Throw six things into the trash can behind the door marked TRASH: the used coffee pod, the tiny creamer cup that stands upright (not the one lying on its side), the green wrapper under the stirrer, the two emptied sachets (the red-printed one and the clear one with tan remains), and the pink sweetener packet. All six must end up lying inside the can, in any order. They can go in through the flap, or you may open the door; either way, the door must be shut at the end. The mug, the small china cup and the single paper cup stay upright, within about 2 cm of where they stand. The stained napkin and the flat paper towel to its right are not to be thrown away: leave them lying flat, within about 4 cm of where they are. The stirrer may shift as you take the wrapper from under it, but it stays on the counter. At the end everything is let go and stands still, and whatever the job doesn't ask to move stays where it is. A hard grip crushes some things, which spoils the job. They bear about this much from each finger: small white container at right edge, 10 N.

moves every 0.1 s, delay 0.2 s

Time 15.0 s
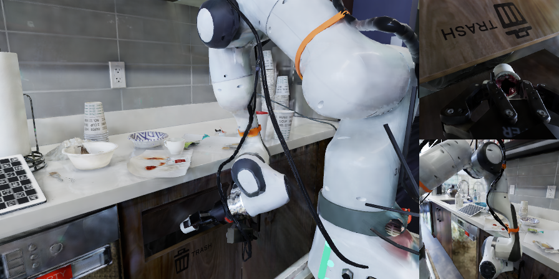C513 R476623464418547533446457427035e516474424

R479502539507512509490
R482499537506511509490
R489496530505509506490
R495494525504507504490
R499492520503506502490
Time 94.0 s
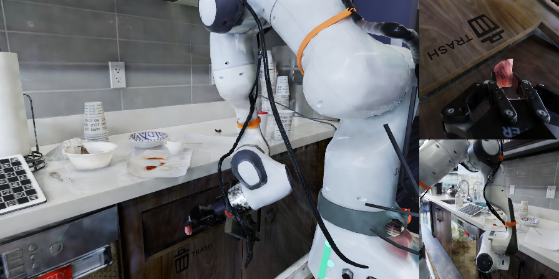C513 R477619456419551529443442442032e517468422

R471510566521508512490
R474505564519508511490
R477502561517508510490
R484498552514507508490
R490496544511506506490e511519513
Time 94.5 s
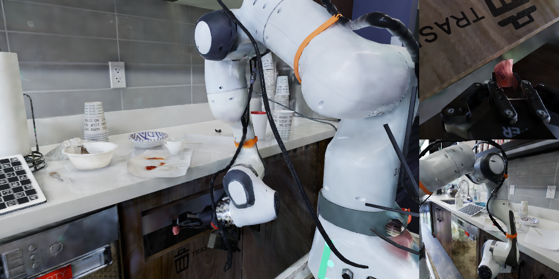C513 R468624466416538539446446436032e515480426

R495493539509506505490e511512511
R497491536508506504490
R498491535508506504514
R499491535508505504513
R500492531507505503513
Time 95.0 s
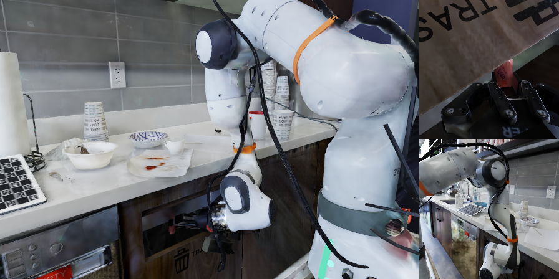C513 R465626470415533542447447434032e515484428

R501495522505504502508
R501495515503503502500
R500495509502502502500
R500496505
R500497503
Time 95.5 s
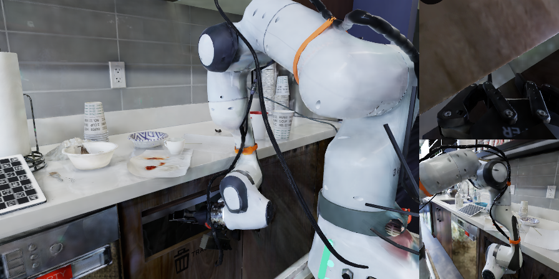C513 R465624478416529547445450433045e517486430

R500498501
hold
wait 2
R508501492501498494500
R517504484502497488500
R530503471501494480500
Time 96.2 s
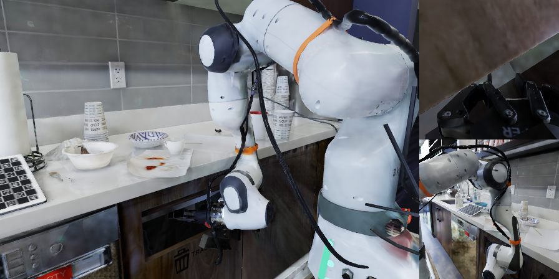C513 R465624478416528547445450433045e517486430

R541500461500492474500
R550486451496489472500
R556473443493486472500
R561458439488486475500e499419455
R566449438485487477500e509415451
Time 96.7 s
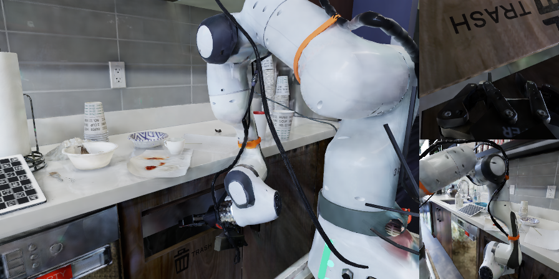C513 R478626469423548541440465428045e516476425

R569443440481490480500
R570442441478492482500
R572443446478495483540
R573445450478497483540
R564454457481499485540
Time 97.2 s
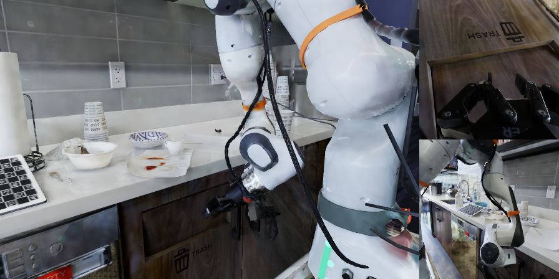C513 R500608455431570520441464427048e523452412

R553462462484500487530
R535476470490500490521
R523488476493499492511
R515497480495499494500
R513502483496498494500
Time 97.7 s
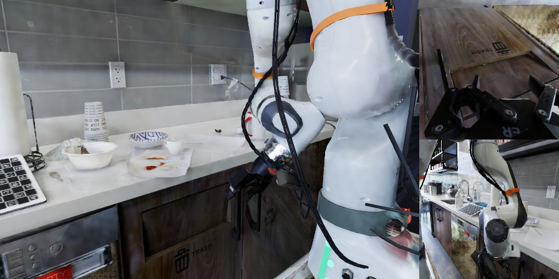C513 R515595448438578510438459434087e535436401

R513504485497498494500
R513504486497498494500
R510503489498499495500
R506501493499499497500
R503499497
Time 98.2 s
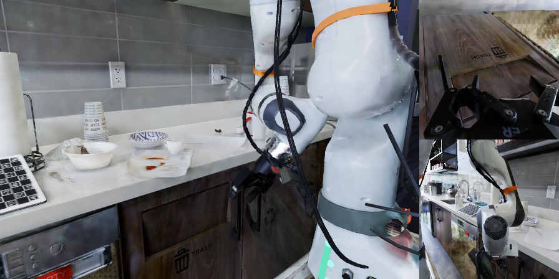C513 R517595445441580507437459434087e537435399

R501499500
hold
hold
hold
hold
